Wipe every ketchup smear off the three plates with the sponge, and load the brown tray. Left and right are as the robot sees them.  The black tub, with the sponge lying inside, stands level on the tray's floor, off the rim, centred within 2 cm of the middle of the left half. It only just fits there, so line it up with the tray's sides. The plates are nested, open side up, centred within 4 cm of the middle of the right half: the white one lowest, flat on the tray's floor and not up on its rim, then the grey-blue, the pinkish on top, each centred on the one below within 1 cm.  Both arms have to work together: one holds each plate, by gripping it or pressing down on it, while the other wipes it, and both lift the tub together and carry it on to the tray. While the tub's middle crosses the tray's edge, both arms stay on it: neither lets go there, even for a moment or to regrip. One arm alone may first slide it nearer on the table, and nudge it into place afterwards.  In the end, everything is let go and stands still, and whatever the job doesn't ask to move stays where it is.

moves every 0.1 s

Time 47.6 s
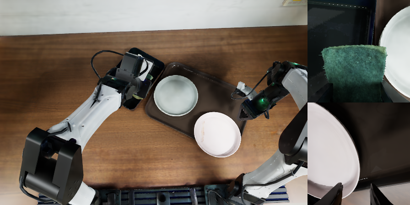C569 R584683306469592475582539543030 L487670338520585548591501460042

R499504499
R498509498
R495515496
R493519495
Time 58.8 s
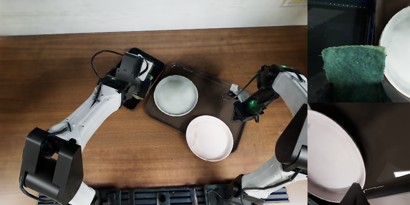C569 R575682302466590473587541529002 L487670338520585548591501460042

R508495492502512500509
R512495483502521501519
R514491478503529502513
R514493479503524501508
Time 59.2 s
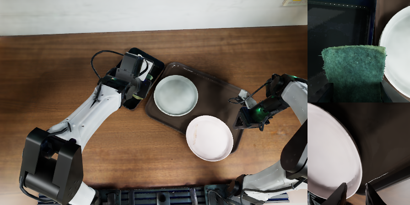C569 R579682295461590479590542510022 L487670338520585548591501460042

R511497482503515501500
R505499490503507501500
R502497495503504500500
R501494500504502500500
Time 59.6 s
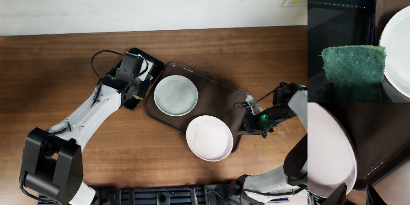C569 R580683291458589482590543502022 L487670338520585548591501460042

R501493501504502500500
R501494501504502500500
R501494501504502499500
R501495501503501499500
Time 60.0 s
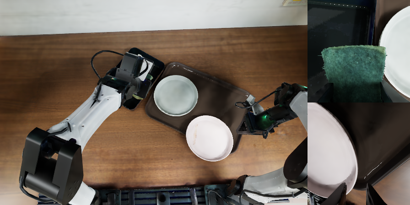C569 R581682292458590485591542502022 L487670338520585548591501460042

R500497501
hold
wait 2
R498504499
R496508498
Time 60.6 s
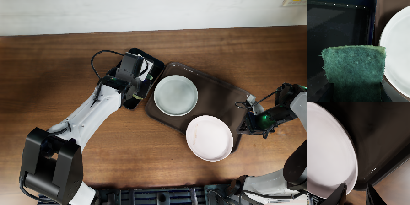C569 R581683292459590486591542503022 L487670338520585548591501460042

R492515497499501501500
R489520496
R487521495
R486521495497500501500
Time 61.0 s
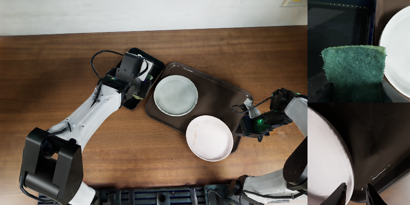C569 R579688291459590489591542502022 L487670338520585548591501460042

R488517496496499501500
R490514496496499502500
R493510496496499502500
R493508496496499502500
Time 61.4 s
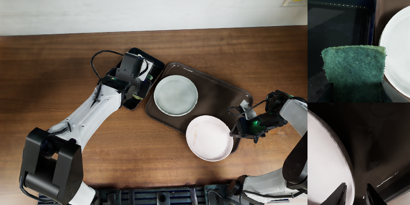C569 R577691290459590488591542501022 L487670338520585548591501460042

R494506497496499501500
R495506497497499501500
R495506497497499501500
R496505497497499501500
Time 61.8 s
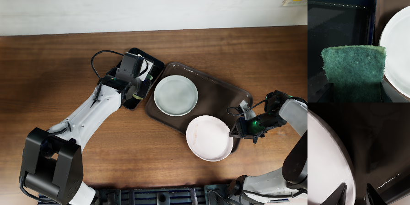C569 R577692290458590488591542501022 L487670338520585548591501460042

R497504498497499501500
R498503499
hold
hold
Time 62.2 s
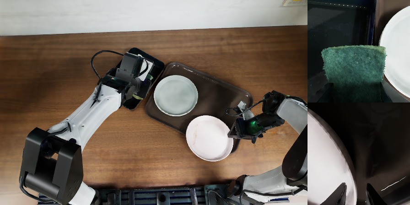C569 R576693290458589485590543501022 L487670338520585548591501460042

hold
hold
R501500501500500500477
R501500501500500500477
R501499501501500500494
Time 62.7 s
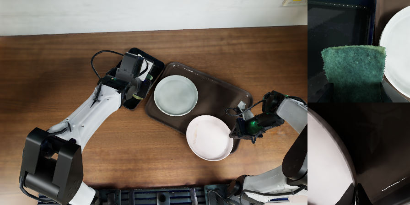C569 R576693290458589485590543501003 L487670338520585548591501460042

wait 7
R500498501
R500498501
R500496502
R500494503
R501492504
R501490505
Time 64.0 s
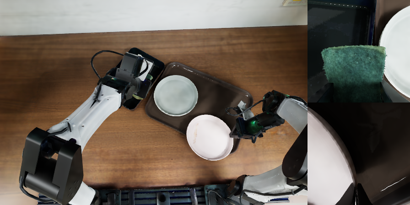C569 R576692290458589485590543501003 L487670338520585548591501460041

R500490504
R500491503
R500492502
R500493502
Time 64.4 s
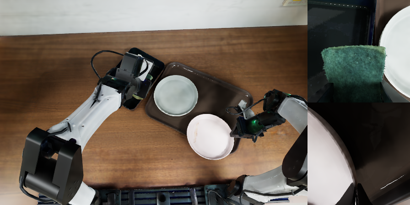C569 R576691290458589485590543501003 L487670338520585548592501460041

R500493502
R500494502
R500494502
R500495502
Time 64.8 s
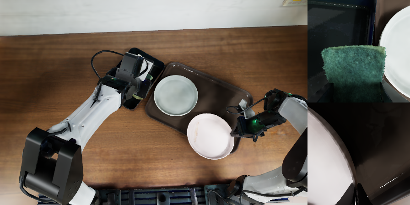C569 R576690291458590486590543501003 L487670338520585548592501460041

R499497501
hold
hold
hold
R499496501
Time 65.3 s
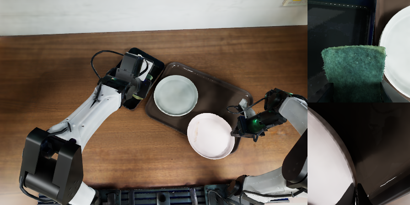C569 R576690291458590486591543501003 L487670338520585548592501460041

R499493502
R500486504501502499497
R500480505502503498497
R498477508503504498497
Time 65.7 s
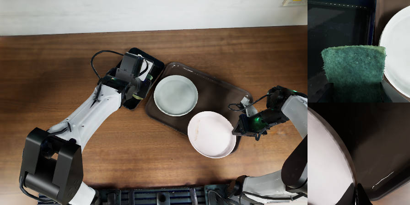C569 R576684291459590487591542501003 L487670338520585548592501460041

R497477511503504498497
R489484519503505498497
R482490525503505498497
R475496530502506499497
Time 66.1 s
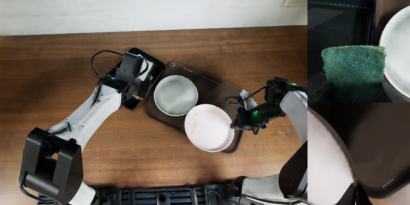C569 R571679297461592491592539501003 L487670338520585548592501460041

R474500534502507499497
R480502527501507499497
R480506526499508500497
R478508528499508500497
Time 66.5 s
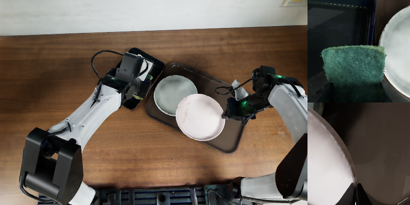C569 R564677306463593497593537499003 L487670338520585548592501460041

R482508526499507500497
R480508526499507500497
R478508529499508499497
R481508526499506499497
